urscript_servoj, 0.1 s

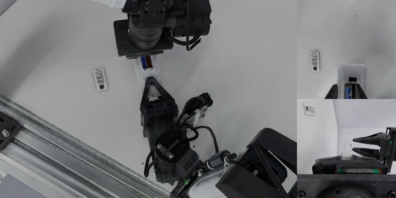R joints 77 133 55 78 37 90, 214 83 98, 77 64 -1, 1 -1 100, 22. L joints -54 113 96 -75 -23 -95, 269 140 129, 29 26 -92, 64 -77 -2, 23. Camera -101 -81 703, 42 23 -88, 49 -87 1
servoj([1.3485, 2.3251, 0.9652, 1.3588, 0.6542, 1.5775]) # right
rq_move(197) # right
servoj([-0.9449, 1.9754, 1.6763, -1.3111, -0.3947, -1.6601]) # left
rq_move(194) # left

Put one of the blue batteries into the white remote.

servoj([1.3458, 2.3245, 0.9609, 1.3553, 0.6396, 1.5794]) # right
rq_move(255) # right
servoj([-0.9402, 1.9704, 1.6828, -1.3153, -0.3697, -1.6524]) # left
rq_move(197) # left
